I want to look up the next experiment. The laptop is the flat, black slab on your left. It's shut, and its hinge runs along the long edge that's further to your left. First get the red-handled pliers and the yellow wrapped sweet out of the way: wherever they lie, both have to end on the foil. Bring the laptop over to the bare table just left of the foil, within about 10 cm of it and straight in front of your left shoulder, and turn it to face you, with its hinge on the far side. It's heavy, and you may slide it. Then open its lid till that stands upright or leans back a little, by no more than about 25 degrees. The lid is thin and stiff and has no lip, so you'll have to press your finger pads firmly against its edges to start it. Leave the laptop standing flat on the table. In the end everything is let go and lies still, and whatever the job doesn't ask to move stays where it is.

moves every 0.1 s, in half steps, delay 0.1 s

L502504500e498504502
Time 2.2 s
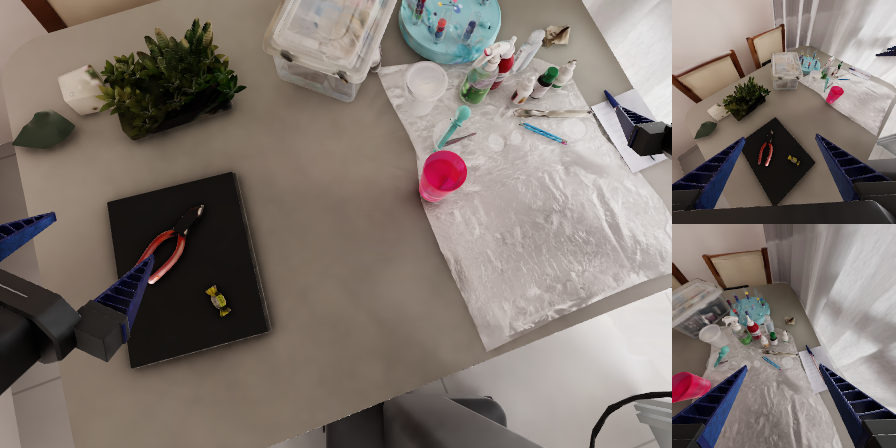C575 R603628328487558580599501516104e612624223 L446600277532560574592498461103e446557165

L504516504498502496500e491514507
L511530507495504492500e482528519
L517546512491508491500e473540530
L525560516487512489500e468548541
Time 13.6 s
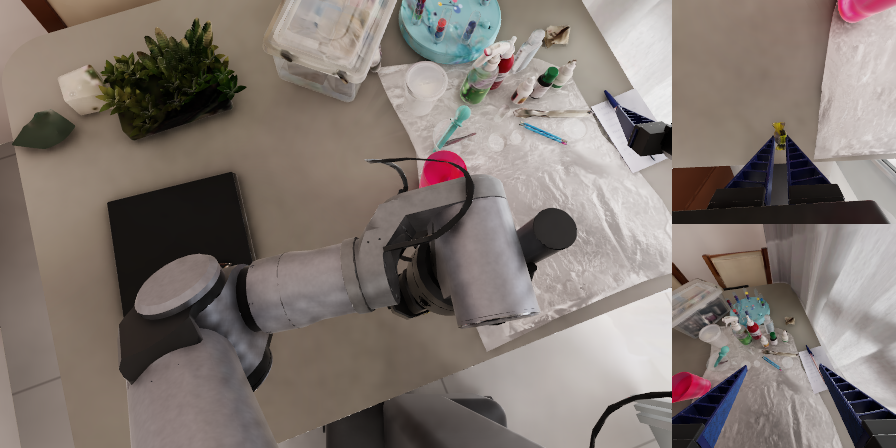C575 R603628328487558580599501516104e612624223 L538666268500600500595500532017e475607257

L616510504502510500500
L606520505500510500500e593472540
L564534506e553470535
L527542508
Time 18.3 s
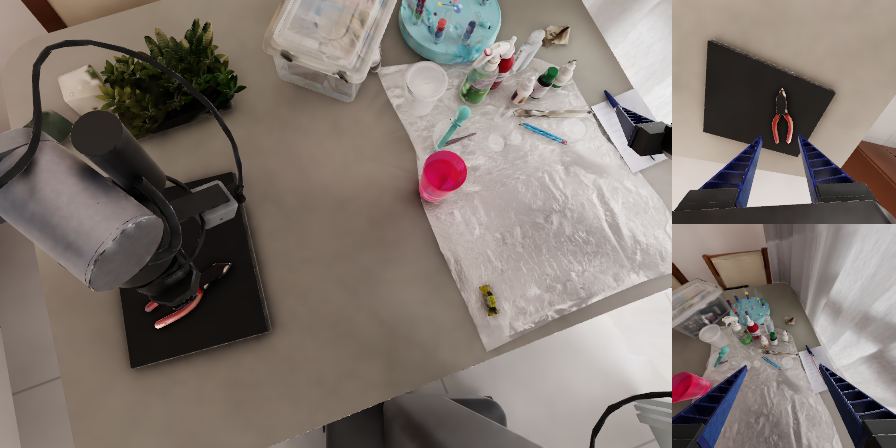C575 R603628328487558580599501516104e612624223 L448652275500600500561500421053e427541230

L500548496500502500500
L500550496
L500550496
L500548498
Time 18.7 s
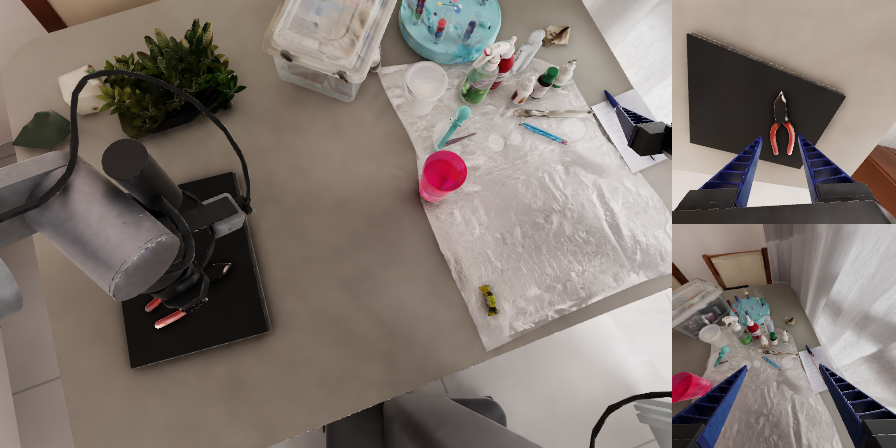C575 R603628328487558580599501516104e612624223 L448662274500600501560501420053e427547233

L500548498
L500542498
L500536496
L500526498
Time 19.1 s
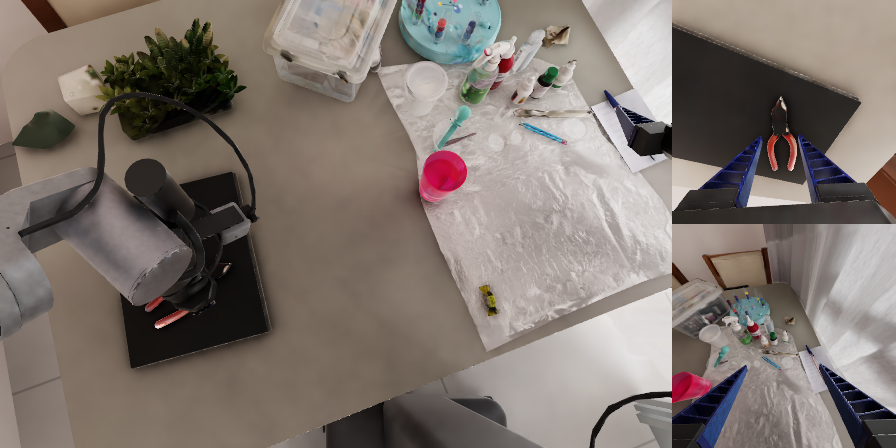C575 R603628328487558580599501516104e612624223 L448670274500600501560500420053e427553235

L500516498
L500508500500502500460
L502504500500502500460
L502502498500500500460
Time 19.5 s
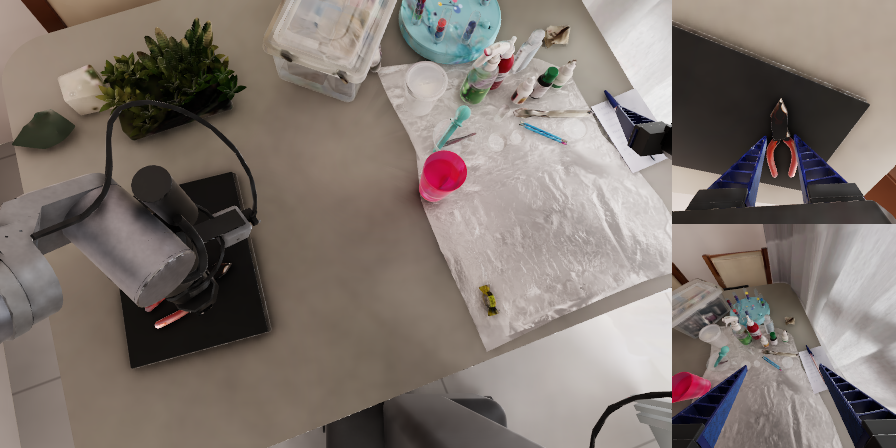C575 R603628328487558580599501516104e612624223 L448672274500600501560500420024e427555235

L502502498500500500477
L502502498500500500477
L502502498500500500477
hold
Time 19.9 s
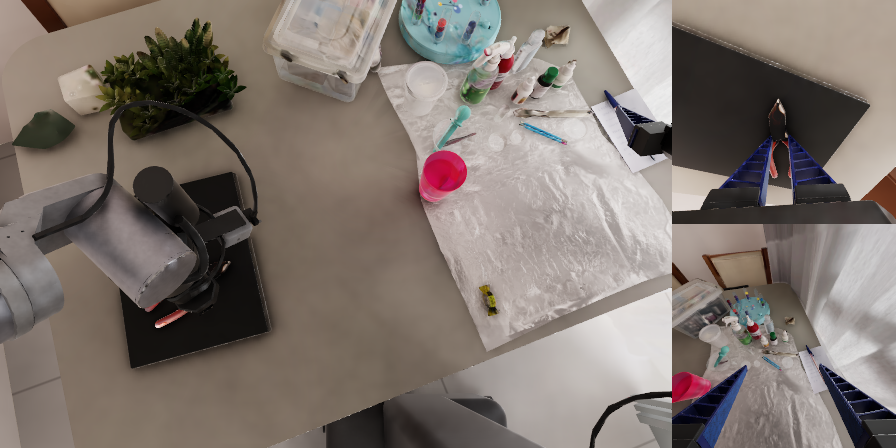C575 R603628328487558580599501516104e612624223 L448672274500600501560501420024e427555235

hold
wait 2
L502478498
L504456498
L533438511500490500490
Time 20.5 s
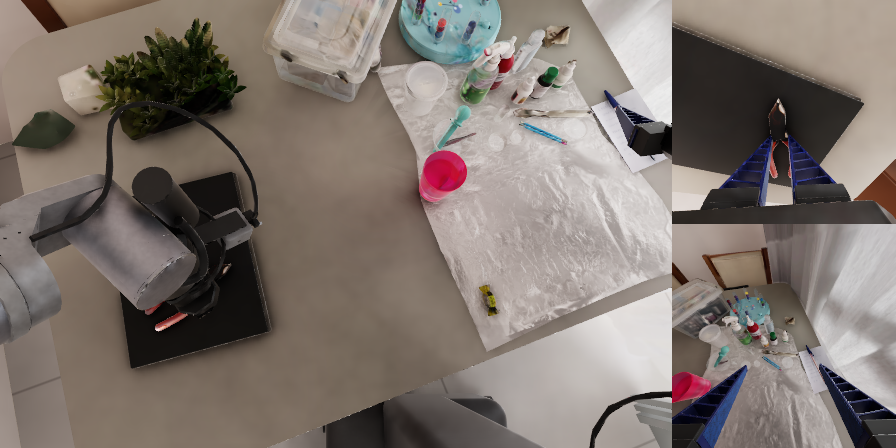C575 R603628328487558580599501516104e612624223 L448670273500600500560500420024e427554235

L569436518502480498490
L608462524502472498490
L626488523502464500490
L640498524502466498490
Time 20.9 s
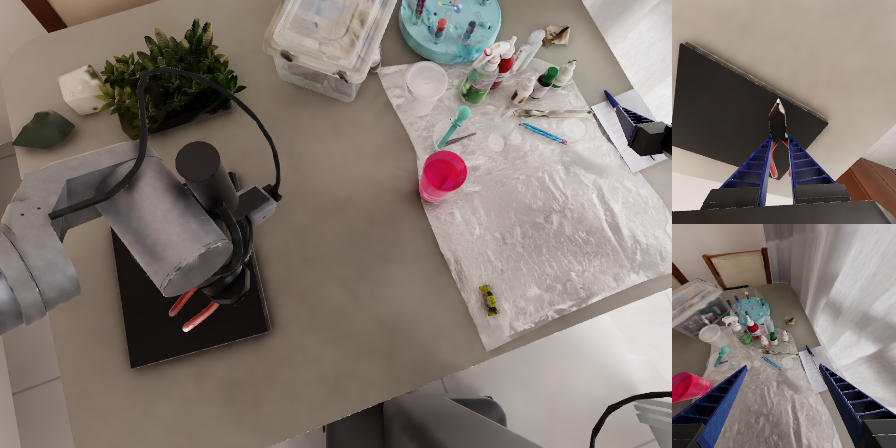C575 R603628328487558580599501516104e612624223 L467662276500600499577500437024e430556241

L634498526502466498490
L634498526502464498490
L632498524502464498490e566584572
L630498525502464500490e578582569
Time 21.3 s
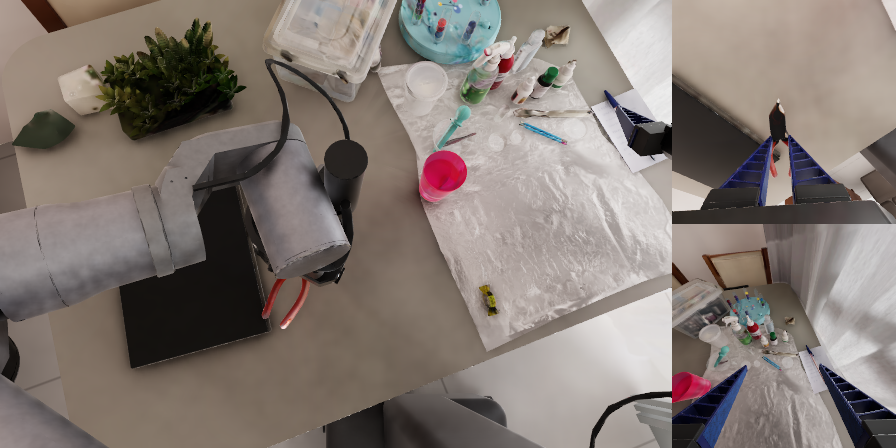C575 R603628328487558580599501516104e612624223 L494662280500600500592500460024e440571256

L632500524502462498490
L632498526502462498490
L630498525502462500490
L630500525502462500490
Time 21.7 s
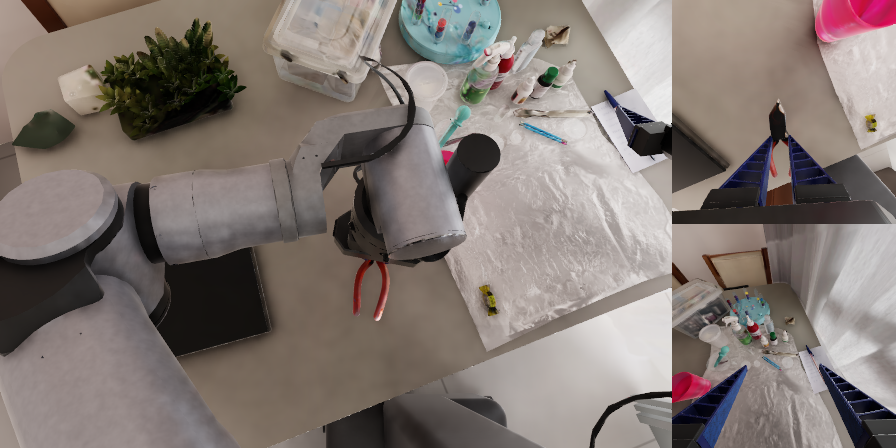C575 R603628328487558580599501516104e612624223 L522662284500600500599500489024e460584268

L630500523500462500490
L628500523500462500490
L628500523502460500490
L624504523502460500490
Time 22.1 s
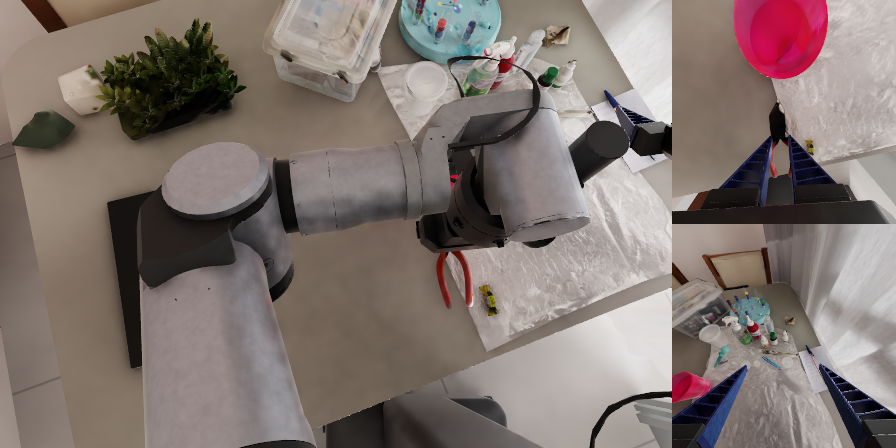C575 R603628328487558580599501516104e612624223 L548663288500600500598500518024e484589275

L622510523500462500490e622488509
L587532518500472500490e590490500
L549552514502486502490
L515548507500494502490
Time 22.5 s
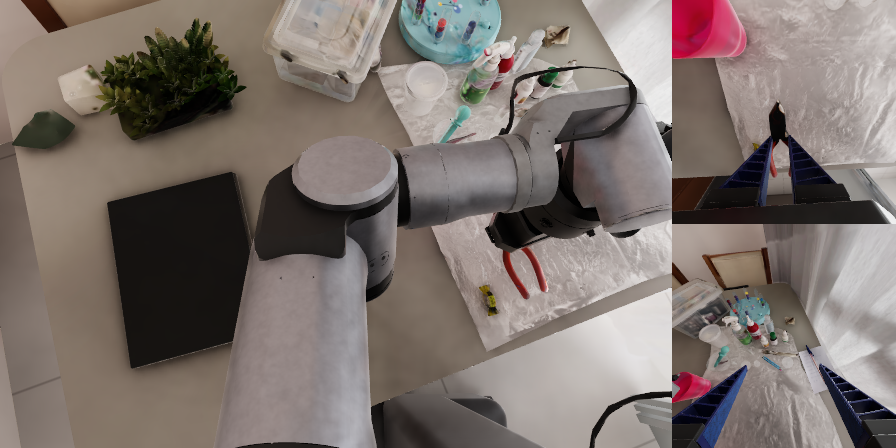C575 R603628328487558580599501516104e612624223 L567670291500600501593500537024e503590275

L506534501
L498528502
L500526500
L500514500500498500529e506494503
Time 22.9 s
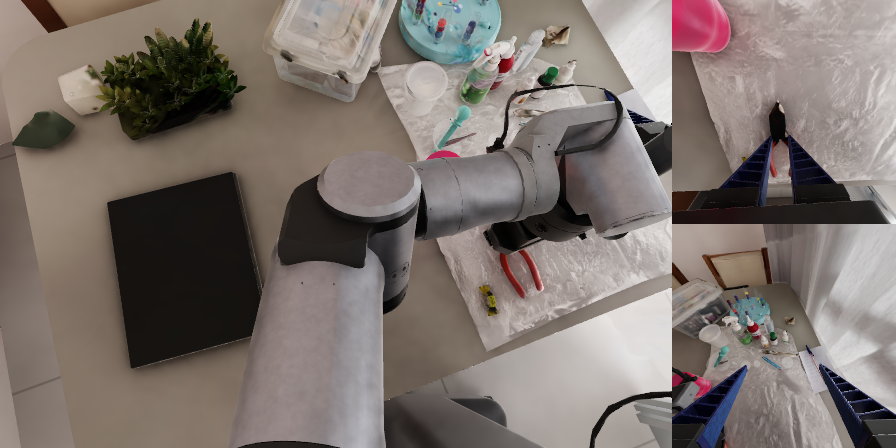C575 R603628328487558580599501516104e612624223 L568675291500600500593500537024e506592274

L500504500500498502529e504492504
L498500504502500502523
L500498502502500500506
hold
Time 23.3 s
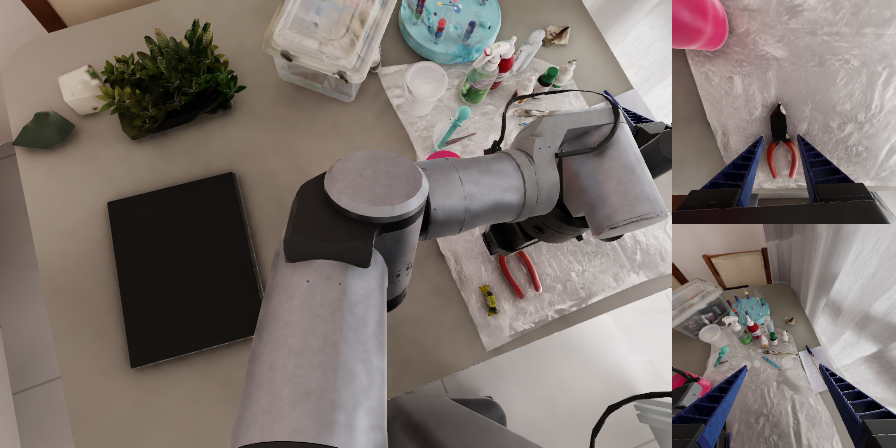C575 R603628328487558580599501516104e612624223 L568676291500600500593500538051e507591274

hold
hold
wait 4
L500478500
L498454500
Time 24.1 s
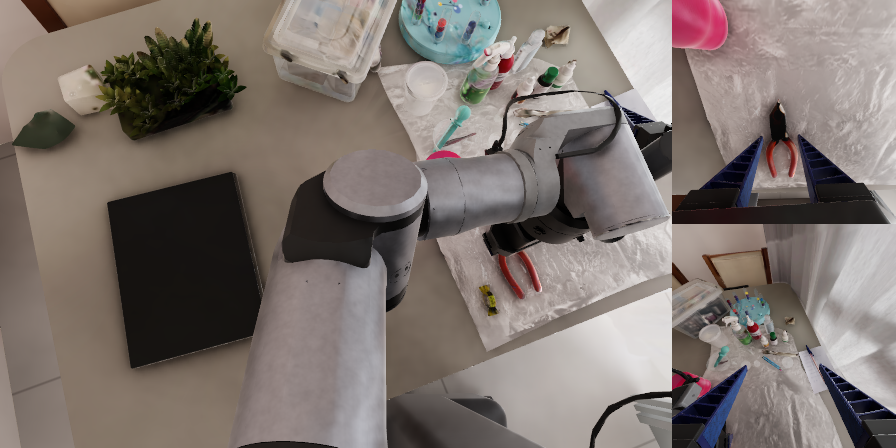C575 R603628328487558580599501516104e612624223 L567675291499600500592500538052e505590275

L488420499
L474400498
L432422500498478500505
L396452499494456501505
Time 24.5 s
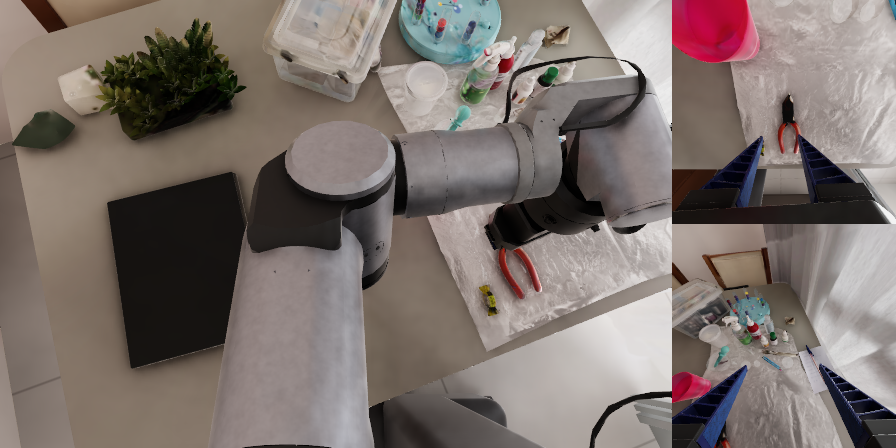C575 R603628328487558580599501516104e612624223 L560659291500600500589500545054e495585277

L372478497492452503507e376482497
L374488497494454501500e377476487
L369498507496454504508
L373502509494454501506
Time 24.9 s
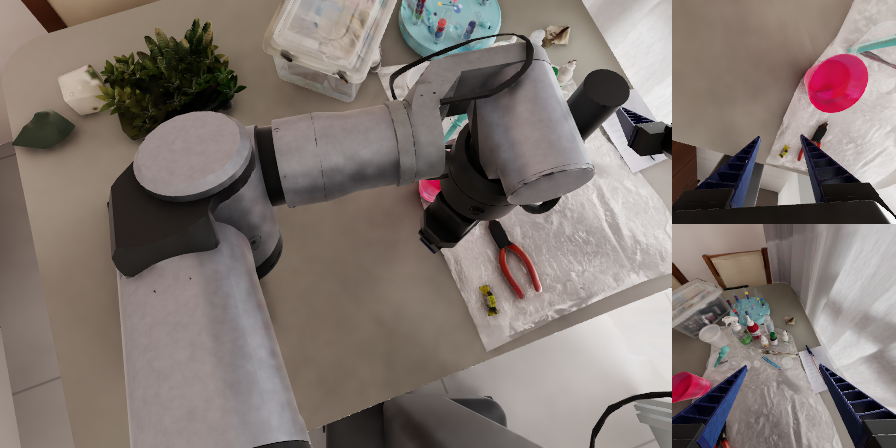C575 R603628328487558580599501516104e612624223 L532656291498600495567506574062e471581275

L374504519494454501511
L373510525494454503508
L375514531494454501512
L374516535494452501509
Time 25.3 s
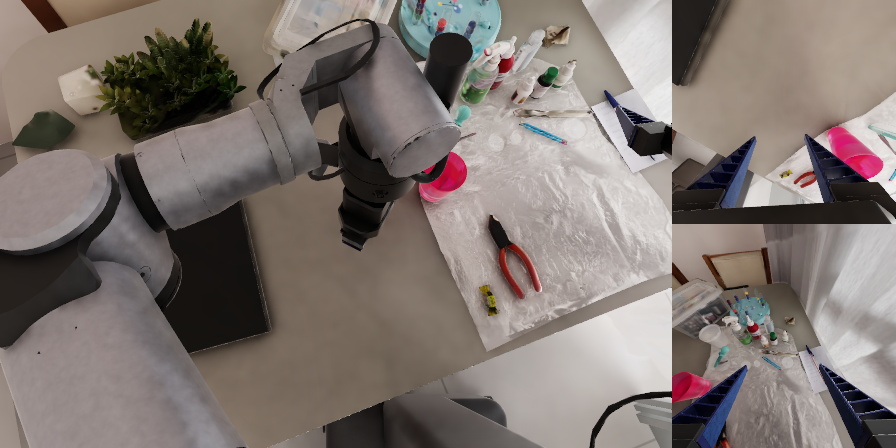C575 R603628328487558580599501516104e612624223 L509657295498600490544510589074e455579268

L372516537494450503512
L374516537494452503508
L372516537494452503512
L372516537494450503509
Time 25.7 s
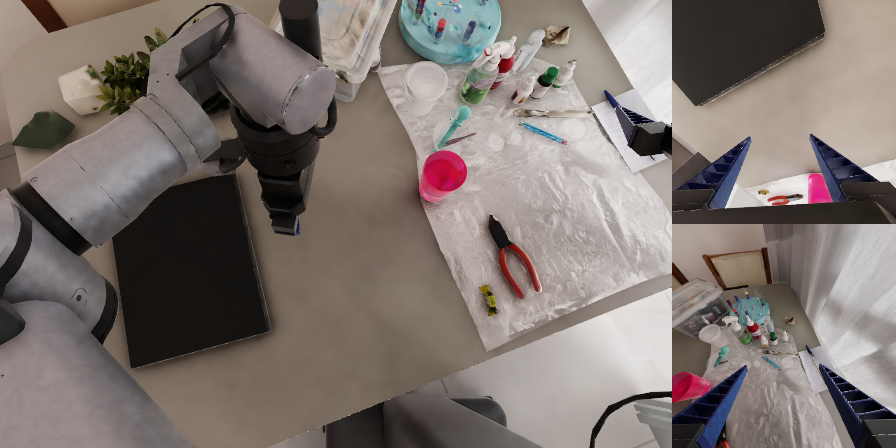C575 R603628328487558580599501516104e612624223 L479661303501599485507515599090e445576261

L383514534494454501511
L393512531496460502507
L422510523496470502507
L448508518498478500500
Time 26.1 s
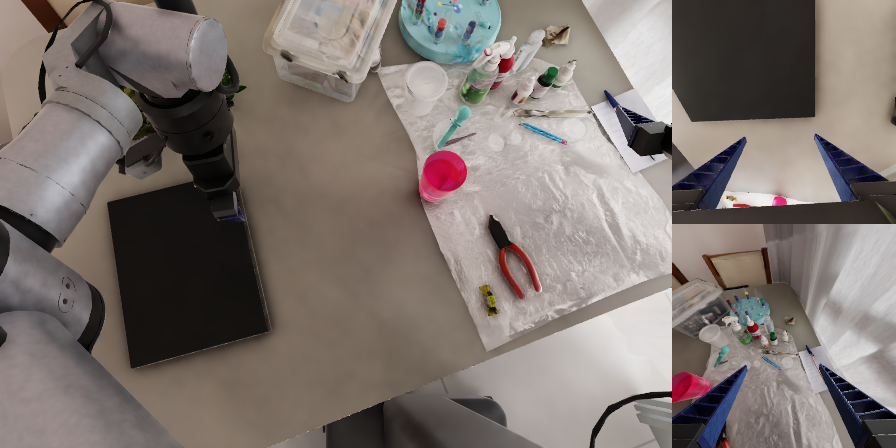C575 R603628328487558580599501516104e612624223 L457664309503598482479519596101e443575260

L481502512500490500500
L495500506
L506500505
L506500501
